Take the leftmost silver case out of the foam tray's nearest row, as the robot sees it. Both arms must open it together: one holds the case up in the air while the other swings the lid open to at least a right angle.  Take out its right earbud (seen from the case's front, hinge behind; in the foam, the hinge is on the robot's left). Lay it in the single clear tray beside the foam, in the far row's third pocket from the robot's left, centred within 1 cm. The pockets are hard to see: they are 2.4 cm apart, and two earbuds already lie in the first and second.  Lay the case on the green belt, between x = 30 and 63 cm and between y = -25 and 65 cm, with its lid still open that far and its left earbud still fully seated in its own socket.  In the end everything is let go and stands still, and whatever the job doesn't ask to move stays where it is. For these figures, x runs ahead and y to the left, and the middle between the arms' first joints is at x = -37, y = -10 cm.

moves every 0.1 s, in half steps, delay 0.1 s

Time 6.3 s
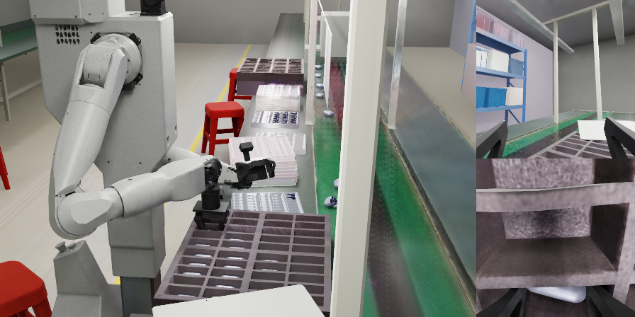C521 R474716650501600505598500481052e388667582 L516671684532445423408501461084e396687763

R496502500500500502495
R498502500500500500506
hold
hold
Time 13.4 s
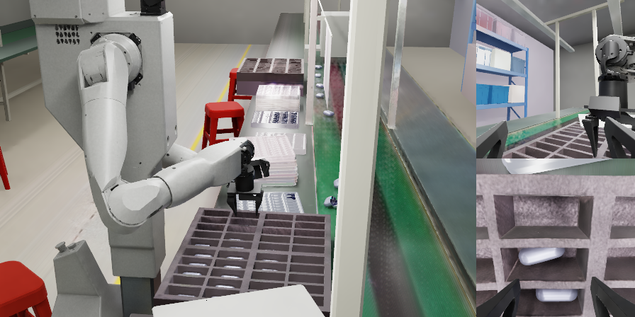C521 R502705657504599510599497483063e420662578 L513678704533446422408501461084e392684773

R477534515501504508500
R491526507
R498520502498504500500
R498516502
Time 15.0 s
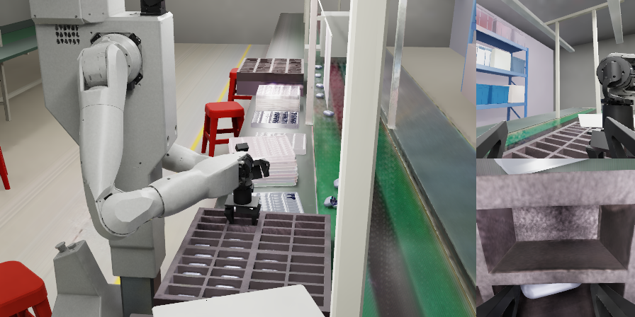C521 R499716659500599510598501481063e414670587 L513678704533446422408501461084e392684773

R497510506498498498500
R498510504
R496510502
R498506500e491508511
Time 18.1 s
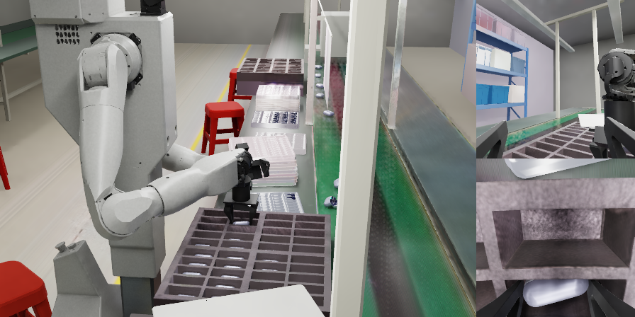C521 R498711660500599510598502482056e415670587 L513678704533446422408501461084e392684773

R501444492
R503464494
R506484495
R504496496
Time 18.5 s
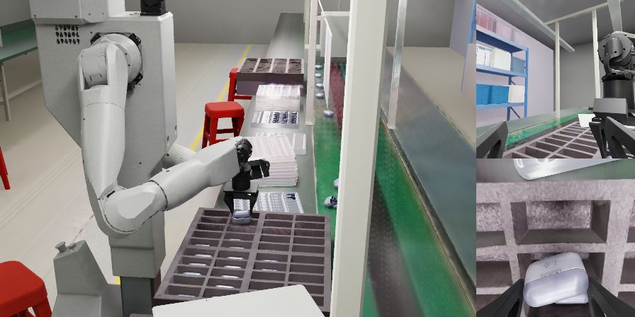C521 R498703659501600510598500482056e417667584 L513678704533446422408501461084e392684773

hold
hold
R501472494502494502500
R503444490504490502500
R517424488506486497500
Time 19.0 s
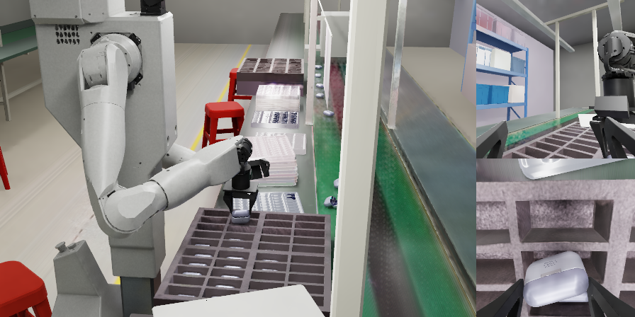C521 R497700659498599512599504486056e420665582 L513678704533446422408501461084e392684773

R529420489504486496500
R523446491502492498500e550450460
R530446499502492498500e555454470 L502490480498498498500
R539438504504490498500 L506480459497496494500
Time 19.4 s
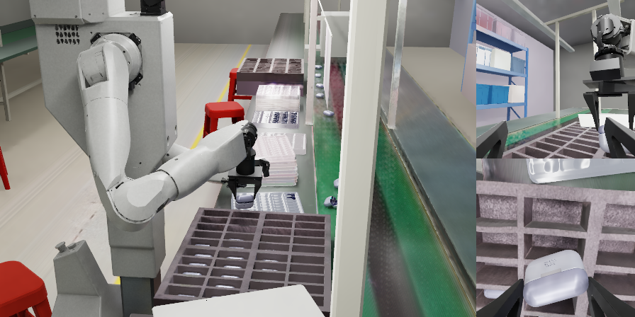C521 R501688658497599515600504493056e429657576 L512678703533446422408501461084e392684772

R541440506504490498500 L507476455495496494500
R543436507506490495500e559454485 L508474459495496494500
R541436506504488498500 L508476465498496496500
R538440502502490498500 L505482469498496496500
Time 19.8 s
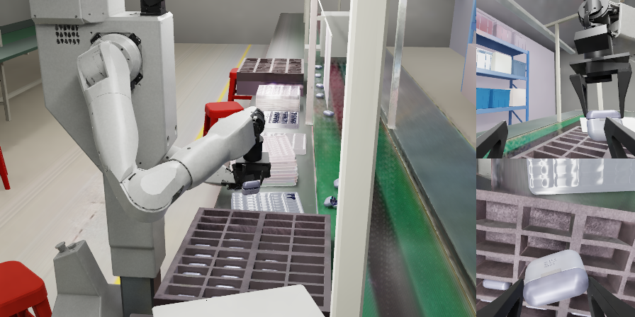C521 R506677662495598519600504502056e440650573 L514675695533444424409503458084e392685766

R544440513504492496500 L504482467498496496500
R537444526504490498500e562454499 L506482463498496496500
R531452529504488500500e561456501 L504482467498496496500e501504458
R524464515502494498500 L504486481e498502468
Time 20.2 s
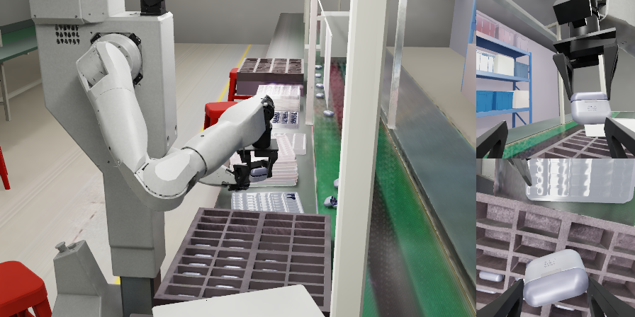C521 R512668665493598521599505509056e449643573 L514673688533443425410505457084e393686761

R527468509502496496500 L502490486
R521474512e532464495 L505494487498498498500
R518476514502494500500e533456492 L502496486
R521470508 L505494487
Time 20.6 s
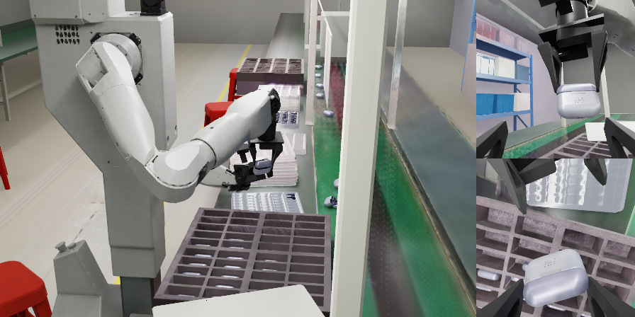C521 R514664669492597522599506513056e455638573 L515671686534442426411505456084e393686757

R524470499 L503496488
R516484502502500498500e517464490 L503498492500498500500
R511488507e519458486 L503498492
R514482500500498498500 L501498492498498500500
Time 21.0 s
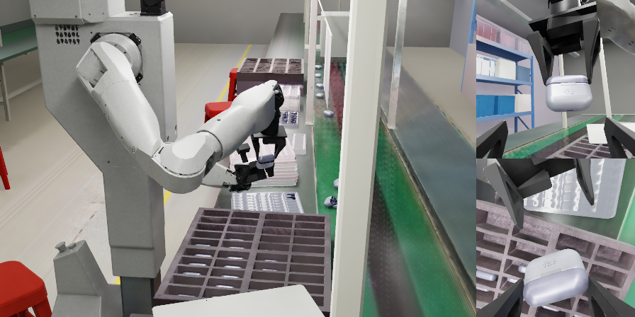C521 R516661670492597523599505515056e460632572 L515670684534442426411505455084e393686755

R520474498 L501498490
R510486501 L501498492
R504496502e509470489 L502500496
Re507472489
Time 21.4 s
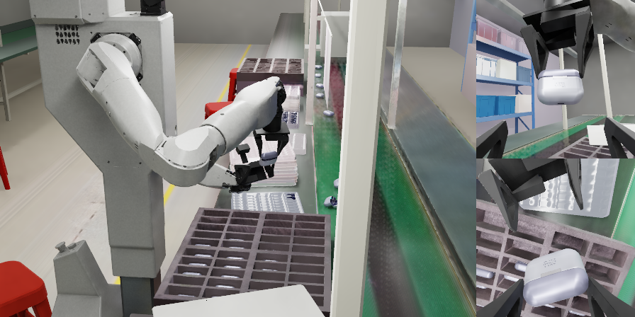C521 R519658670493597523599504515056e462628571 L515670683534442426411505455084e393686754

R508492495
R509488493
R504498498
R500500498
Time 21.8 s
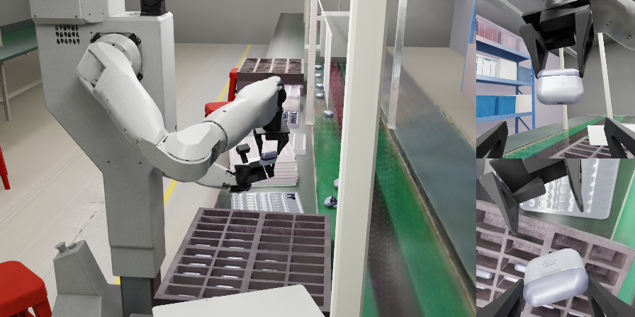C521 R520657670494597523599502514056e463625570 L516670683534442427411505454084e393686754

hold
L506482481506498503493
L510462463513498507493
L509450453511502505491
L509452457506502503495
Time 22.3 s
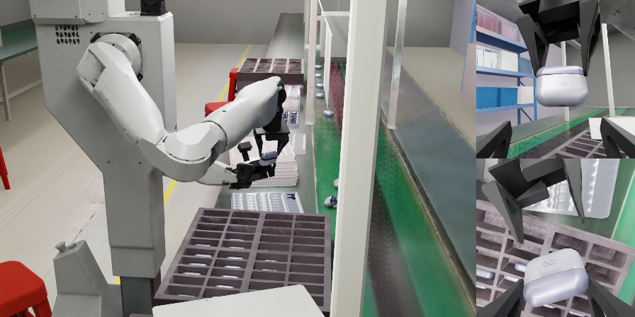C521 R520657670494597523599503514056e462625570 L517665677537448423411505454075e394687753

L513474472e517504504
L508486485e516502514
L505494489
L509496493
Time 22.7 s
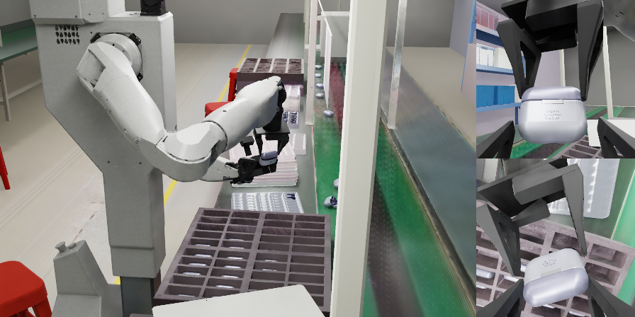C521 R520657670494597523599502514056e462625570 L519662672537449422411504455072e396687752

L509496489
L505498493502500502493
L502500496500500502493e503500508
L500500498500500502486e501500510
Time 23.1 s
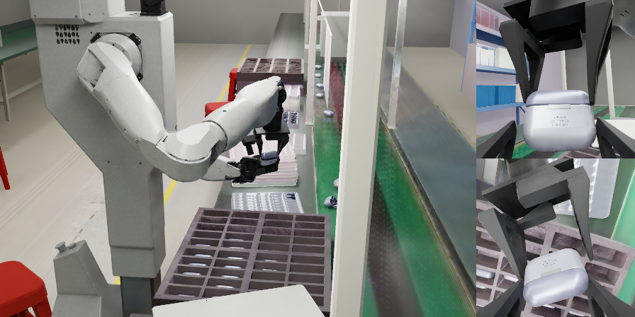C521 R520657670494597523599502514056e462625570 L520661671538450422411504454065e397687752

L498502500500500500486
L500500504500500500486
L500498502500500500486
L500498502500500500493
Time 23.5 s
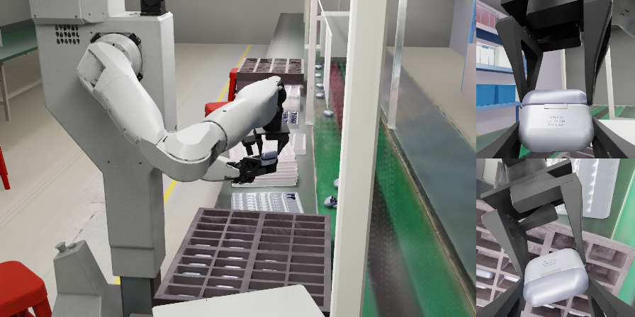C521 R520657670494597523599503514056e462625570 L520661670538450422411504454058e398687752

L500500502500500500493
L500502500500500500493
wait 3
R500500500500498500490 L499502508515498506490
L496504517530498515490
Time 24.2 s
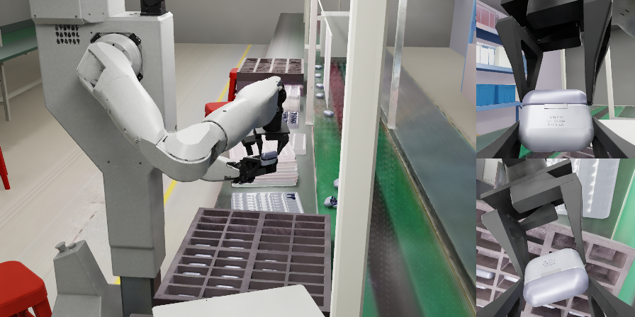C521 R520657669495597523599502514055e463625570 L520662670539453421411504454058e397687754

L496502519536498518490
Re507470489 L496502517536498516490
Re506462485 L497496508536498514490
R502492496 L496490504534498514490
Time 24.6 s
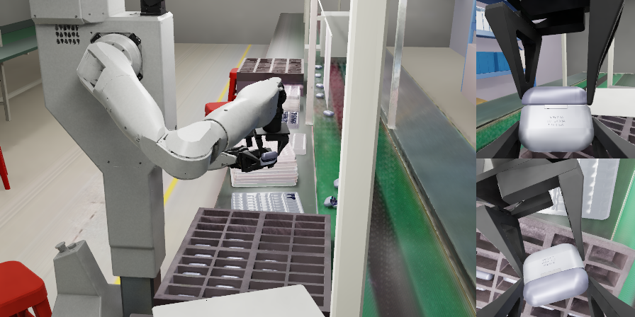C521 R520658670494597523599503514055e463623569 L519663672544480412411504454058e396687761

R502496496 L496490504534500514490
R500504500 L497498508536500514490
R500504500500500500518e503476490 L499498508521498508490
R500502500500500500518e503476492 L500498504506498501490
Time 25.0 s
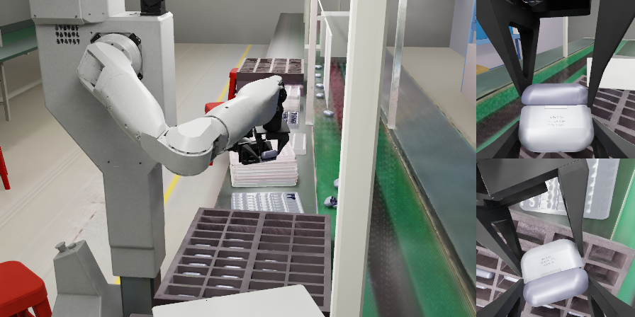C521 R520657670494597523599502515059e464621569 L519661673546504411411505454058e398686766

R502498498500500500513
R502496504
R498504504
R498504502
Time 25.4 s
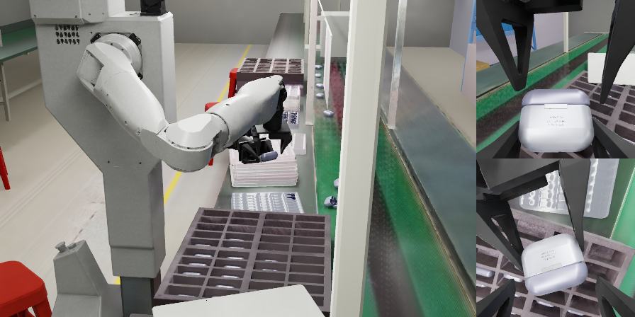C521 R520657670494597523599503515072e464619568 L519661674546504411411505454058e399686767

hold
R508498495498502498500 L504504504494504505490
R515494490494500499500 L509508509491508511490
R521492486498490486500 L511510513489508513490
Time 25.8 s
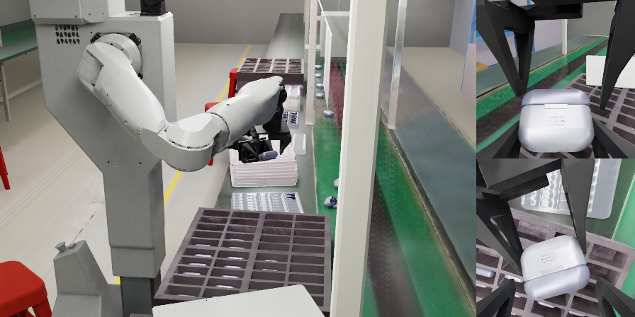C521 R521657669494597522599503515072e463618567 L519661674543501410410500457058e399687767

R525492485505482473500e477484476 L511506511489508511490
R518498482509478471494e464492470 L507502507489510511490
R512502479507478475494 L509506507489508511490
R511508487505476475488 L509506509489508511490
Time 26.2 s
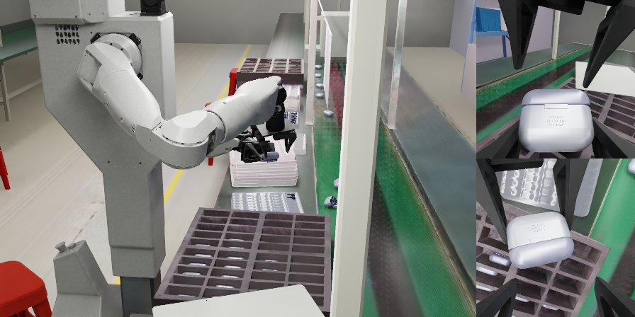C521 R526656666510596526594483528066e460616564 L520662676538497408408490463058e401687766

R505514493505476475492 L507506507489508511490
R502516500507474475489 L509506509491508511490
R500518500507474475493 L509506509491508511490
R500518500507474475488 L509506509489510511490
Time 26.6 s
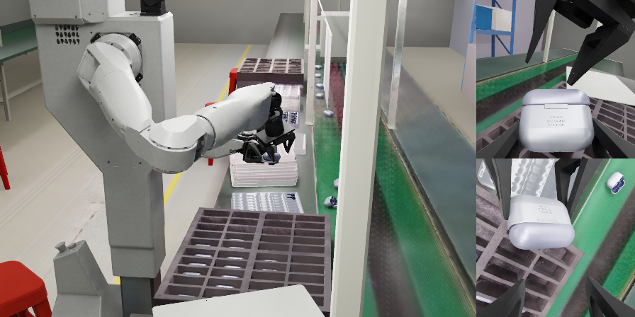C521 R529658666522591534582464544050e453617560 L521664678533493406407480469058e403687766

R498518502508474477492 L507504509489510511490
R496522502508474479488 L509506509489508511490
R494524501506474479492 L509504509489508511490
R496526498506474479488 L507506507489510511490
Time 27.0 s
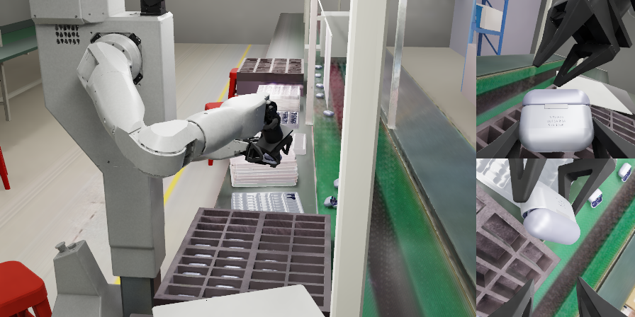C521 R531660667531584544564447555033e447618556 L522665680527487405407470477058e405687765

R498526498508474479493 L507504507491510511490
R498524498508474479490 L509504509491508511490
R492526501508472479494 L509504509489508509490
R493526507508472481500 L509506509489508511490
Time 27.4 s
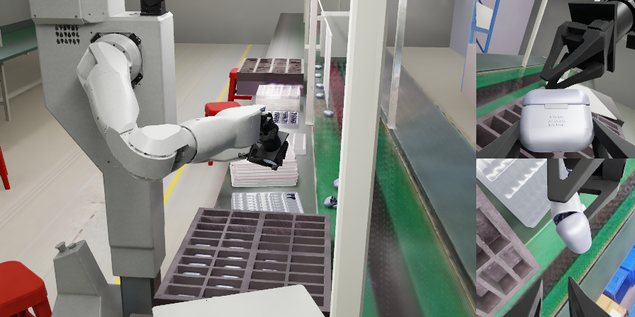C521 R530663669535575556541434563019e442619554 L523666681522482404408463486058e408688765

R491524509506476483500e480518498 L509506507491508511490
R493518507505484489500e486518502 L505502506495506507490
R491516509506488495500 L504500504496504504490
R495512511503488494500 L502500504494504505490
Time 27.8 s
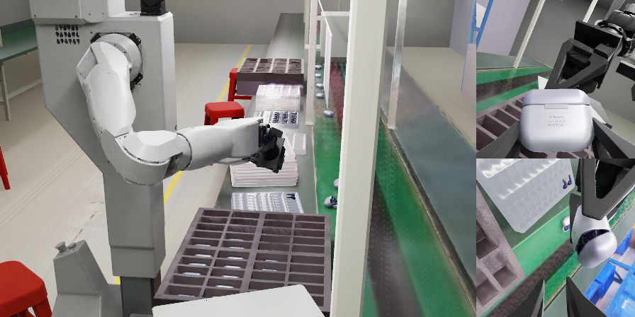C521 R528667671533570564527428565019e439621554 L524667682519479404410457492058e409688764

R497508512503488492500 L505502506494504505490
R496508517505488491500 L505502506494504505490
R494508517505488493500 L504500504496504504490
R493510509504492498500 L504500504
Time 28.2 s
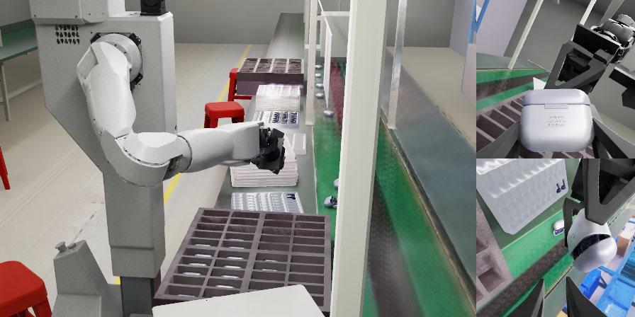C521 R529667673532565568516425564019e438622554 L525667683517476405411454495058e410688764

R496506504
R498504502
hold
R498502502
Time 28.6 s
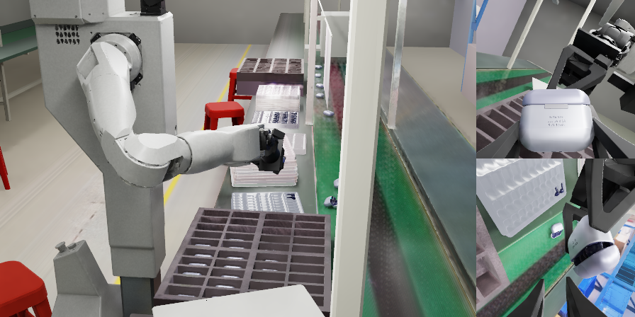C521 R529668673531565569515425564019e437623554 L525667683517476404411454496058e411688764

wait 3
R498502500512506501500
R498500500526514499500
R492510499530516501500
R486518498530514503500
R486518504530514503500
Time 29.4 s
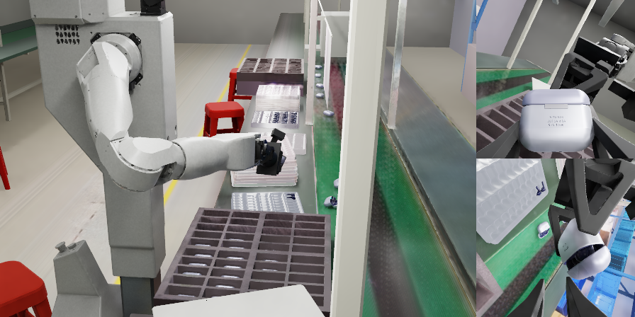C521 R527668675538549579519413545019e433625554 L525667683517476404411454496058e411688764

R488518503528514503500
R493506507516508502500
R497494512504500502500
R504484514
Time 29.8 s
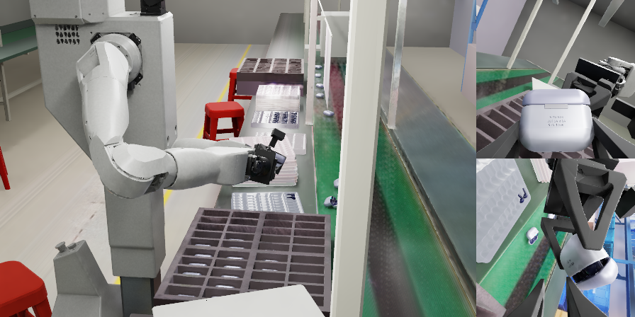C521 R525671677541539582523408532019e429628554 L525667683517476404411454496058e411688764

R507482511
R507486505
R508486501
R508484501
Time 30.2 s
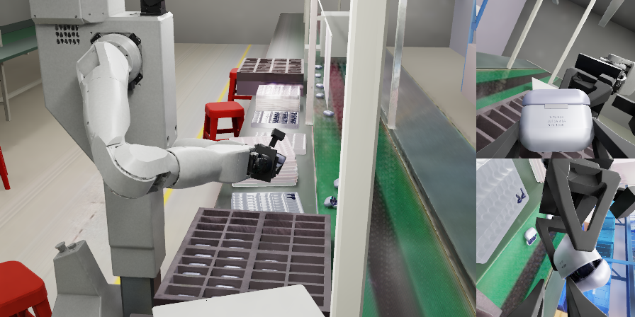C521 R526669678541539583522408532019e430628554 L525667683517476404411454496058e411688764

R508482503
R506482503
R507480505
R509482505
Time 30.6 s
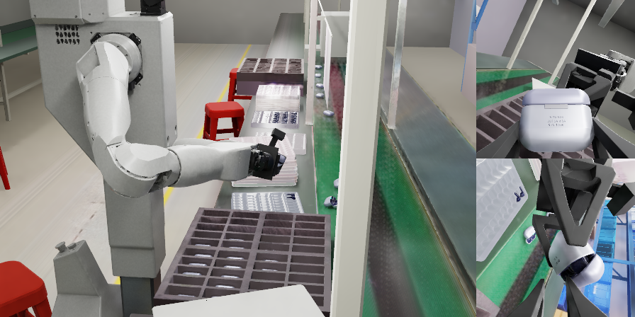C521 R527667678541540582523409533019e431628554 L525667683517476405411454496058e411688764

R508484503
R508486501
R510490499
R506496501488494497500e511504505
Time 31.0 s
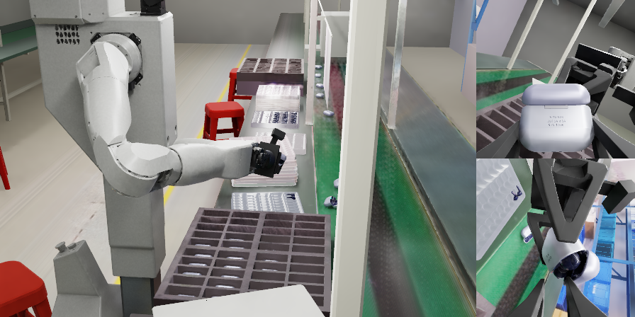C521 R528665678541539582522408533019e433628555 L525667684517476405411454496058e411688764

R501498506475488497500e521500508
R501494508471484495500
R505488506473484495500
R510488503473486495500
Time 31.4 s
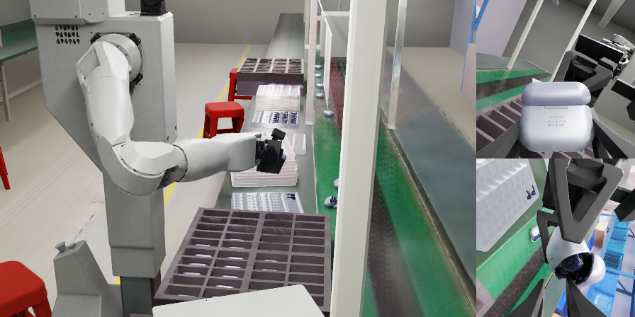C521 R529666679534553577517415551019e437627556 L525667684517476405411454496058e411688764

R514490500471486495500
R514492502483492496500
R515488506
R512496503
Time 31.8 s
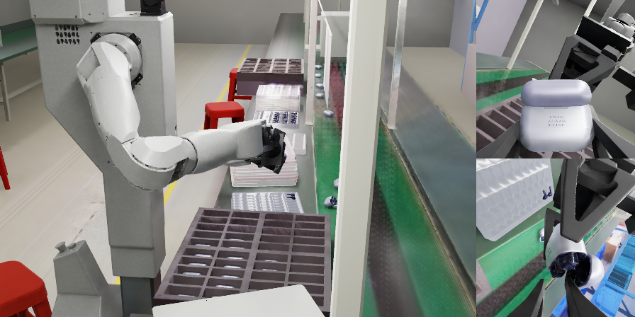C521 R531664680531562573511422562019e442625557 L525667684517476405411454496058e411688764

R510500501
R506500501
hold
hold
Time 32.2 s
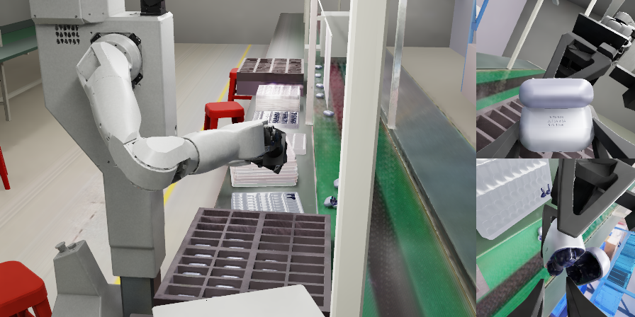C521 R532664680531562573511422561019e443626558 L525667684517476405411454496058e411688764

hold
R498502504500502502500
R497506508498502504500
R497504508
R497502510
R499500510500502502500
R499500508
